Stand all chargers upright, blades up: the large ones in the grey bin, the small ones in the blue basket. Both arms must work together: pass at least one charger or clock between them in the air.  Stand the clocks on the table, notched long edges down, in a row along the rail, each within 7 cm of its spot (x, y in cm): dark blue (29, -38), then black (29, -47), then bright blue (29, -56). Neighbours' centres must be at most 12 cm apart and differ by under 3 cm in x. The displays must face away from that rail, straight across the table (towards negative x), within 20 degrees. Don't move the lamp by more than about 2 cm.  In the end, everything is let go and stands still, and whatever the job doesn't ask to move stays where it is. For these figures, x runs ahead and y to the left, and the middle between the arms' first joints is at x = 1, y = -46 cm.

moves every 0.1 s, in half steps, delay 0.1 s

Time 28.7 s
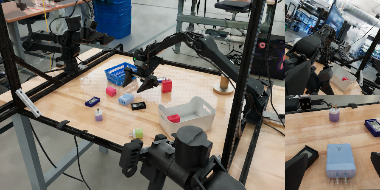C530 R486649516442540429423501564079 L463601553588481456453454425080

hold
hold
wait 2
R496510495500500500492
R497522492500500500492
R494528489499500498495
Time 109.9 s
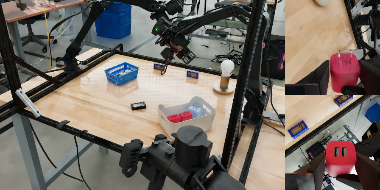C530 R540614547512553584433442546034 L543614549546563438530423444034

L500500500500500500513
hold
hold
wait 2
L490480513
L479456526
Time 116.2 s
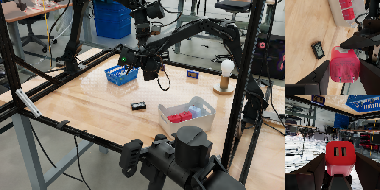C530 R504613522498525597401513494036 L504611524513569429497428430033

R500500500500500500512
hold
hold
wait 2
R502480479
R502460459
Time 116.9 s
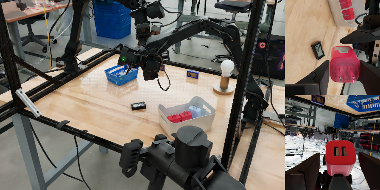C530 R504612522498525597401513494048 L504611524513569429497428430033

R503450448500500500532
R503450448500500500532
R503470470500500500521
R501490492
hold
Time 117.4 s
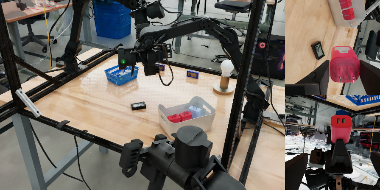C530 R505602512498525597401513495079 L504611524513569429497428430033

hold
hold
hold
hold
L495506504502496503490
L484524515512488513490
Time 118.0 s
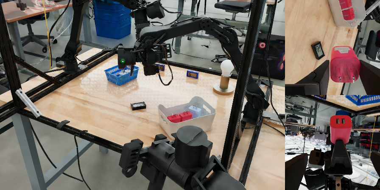C530 R504602512498525597401513495079 L503611525513569429498429430033

L465544531524476525490
L447562547532464533490
L432574563540456537490
L419580575546452538490
L410576587549448536490
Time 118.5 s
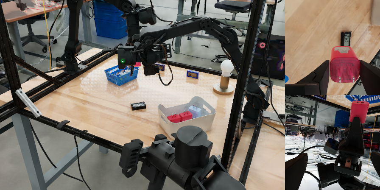C530 R504602512498525597401513495079 L491624535510587453532452418033

L408568591550450530490
L414558589550454523490
L425546581545462517490
L443532565534470509490
L464518542521482504490
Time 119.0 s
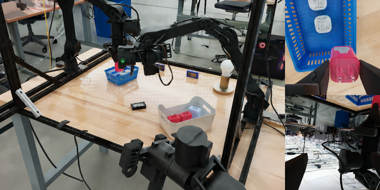C530 R504602512498525597401513495079 L469638557500600497570498429033

L485506516508494501490
L497500502
L500500500
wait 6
L500510500
L499520498
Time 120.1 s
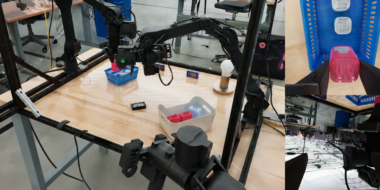C530 R504602512498525597401513495079 L467639559500600500572500430033

L500526497
L502526499
L500526500
L500526500
L500526500
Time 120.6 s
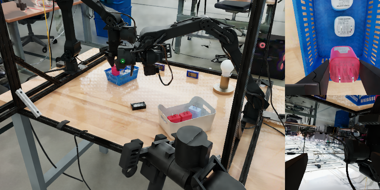C530 R504602512498525597401513495079 L467645559500600500571500430033

L500526500
L503526500
L502526499
L500526500
L500526500
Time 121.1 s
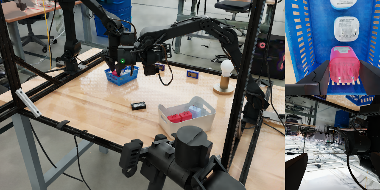C530 R504602512498525597401513495079 L467652559500600501571500430033

L500518500
L500510500
L500504500
hold
L498502501503500500514
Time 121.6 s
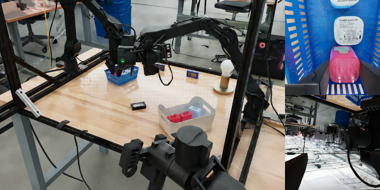C530 R504602512498525597401513495079 L467655559500600501571500430033

L500500500502500499514
L500502500500500500512
hold
hold
hold
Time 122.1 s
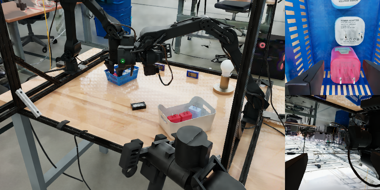C530 R504602512498525597401513495079 L467655559500600501572501430047

hold
L498456501500500500534
L498412501500500500534
L515406486493494490522
L532424473486486481500
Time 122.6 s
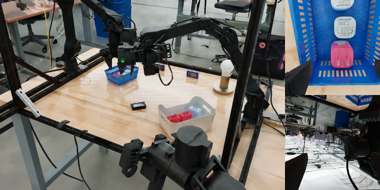C530 R504602512498525597401513495079 L468645559501600501572500430078

L543428463479484476500
L541424462478484474500
L523454478486490485500
L505486494496498495500
hold
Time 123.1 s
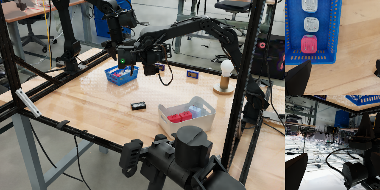C530 R504602512498525597401513495079 L476630551518598488577478441080

hold
hold
hold
L502502496497498500500
L510506487493492500500
L520512473487486500500
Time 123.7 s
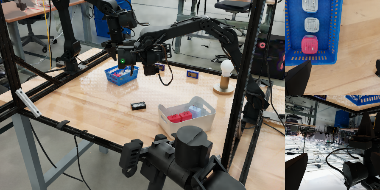C530 R504602512498525597401513495079 L476631551518598488578478441080

L527518460483480500500
L533522448476474501500
L536526438470470503500
L539530431466468505500
L539532426464466509500
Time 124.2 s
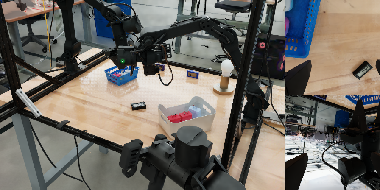C530 R504602512498525597401513495079 L484636540522594474588470464080

L537532423463466510500
L532532419461466514500
L526532421460468517500
L520532423463470520500
L513530428464472522500
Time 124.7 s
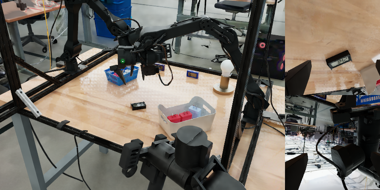C530 R504602512498525597401513495079 L492644520523585452597475501080

L510528433467476522500
L503524440470480520500
L500522450474484519500
L500518460478488517500
L498512471485492514500
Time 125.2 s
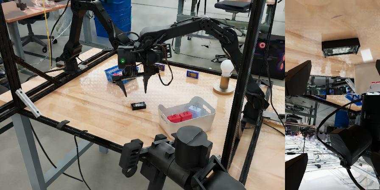C530 R504602512498525597401513495079 L494651505520574436597495524080

L497508482492496509500
L500502493
hold
hold
hold
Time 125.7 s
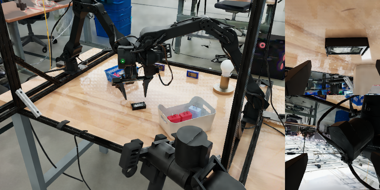C530 R504602512498525597401513495079 L494652502518572433596501527080

hold
L508506494
L513514490
L510522490
L507524490
L504526492
L504526492
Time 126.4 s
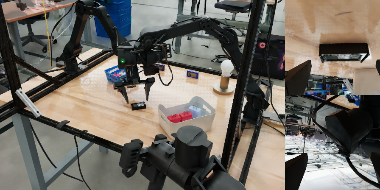C530 R504602512498525597401513495079 L496656500518572433596501527080

L502516496
L499508496
L500508497
L500506497500500500468
L500502500500500500468
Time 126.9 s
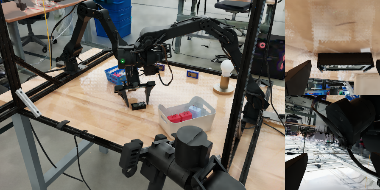C530 R504602512498525597401513495079 L496660499518572433596501527074

L501500502500500500479
L500500500500500500488
L500500500500500500488
L500500500500500500488
L500454500
L498410501
L500430500
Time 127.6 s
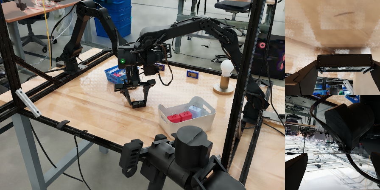C530 R504602512498525597401513495079 L496655499518572433596501527061

L499478498
hold
hold
hold
L508502507503500498490
L529504518510498487490
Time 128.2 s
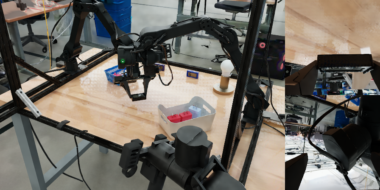C530 R504602512498525597401513495079 L496649499518572433596501527061

L559504536524496475490
L583508558537496463490
L600504580548498457490
L607500597556500458490
L608494612566500461490
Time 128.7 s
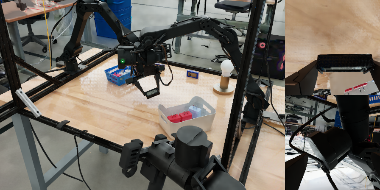C530 R504602512498525597401513495079 L517650515541581458591465521061

L598488619569500466490
L585482621570500473490
L570478617564498479490
L554480602556498488490
L537482580544500495490
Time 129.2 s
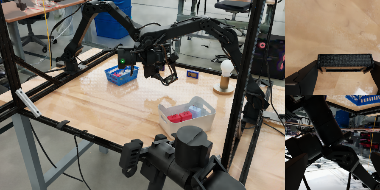C530 R504602512498525597401513495079 L535647541558581500581442494061

L520486547528500497490
L507494520512500499490
hold
hold
hold
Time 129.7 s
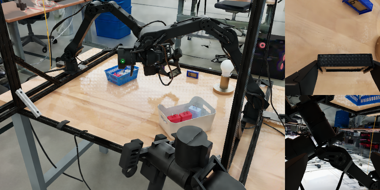C530 R504602512498525597401513495079 L539645549559579514580442484061

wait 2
L504502509506502501490
L511508534520502507490
L517516570542504516490
L518520598559506526490
L515522614567508533490
L509516616566510538490
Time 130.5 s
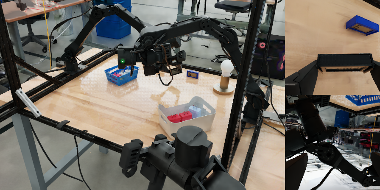C530 R504603512498525597401513495079 L542649564550579535585461466061

L503512608559510539490
L499504586546508535490
L499500553530506523490
L498500521513502510490
L501500504
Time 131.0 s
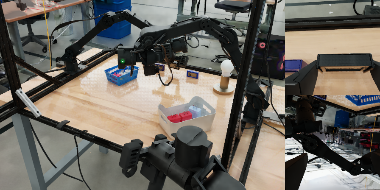C530 R504603512498525597401513495079 L543651584534571562587502450061

hold
hold
hold
hold
L500508500
L500516500
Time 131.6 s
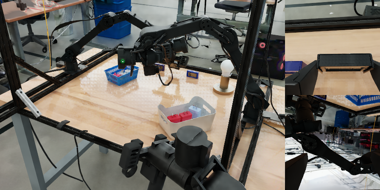C530 R504603512498525597401513495079 L543651584533571562587502451061

L498524501
L500522500
L500522500
L500522500
L500518500
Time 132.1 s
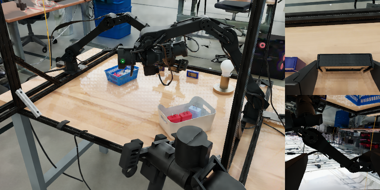C530 R504603512498525597401513495079 L543656584533571562587502451061

L500512500
L500504500
hold
L500502500500500500515
L500502500500500500515
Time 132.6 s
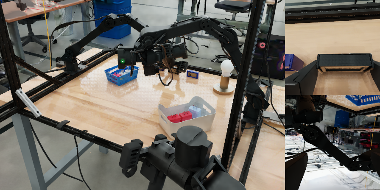C530 R504603512498525597401513495079 L543658584533571562587502451062

L500500500500500500512
hold
hold
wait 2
L500466500
L498432501
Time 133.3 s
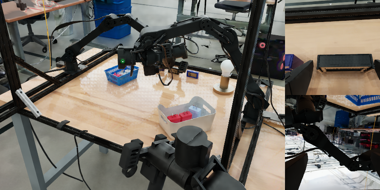C530 R504603512498525597401513495079 L543657584533571562587502451074

L500414500500500497506
L498416501502500499506
L500450500
L498482501
hold
